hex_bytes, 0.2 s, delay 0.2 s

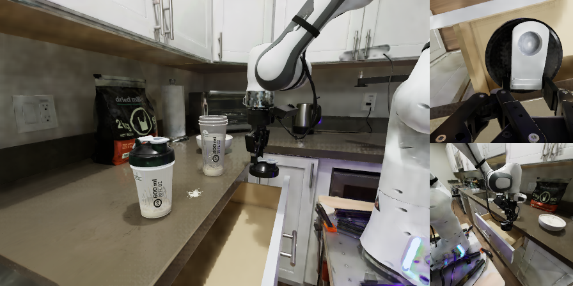R 140 210 665, 0 100 0, -58 0 -82, 41. Camera 261, 0 23 97, 100 0 0

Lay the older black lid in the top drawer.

7FF807A0E800800800FBA
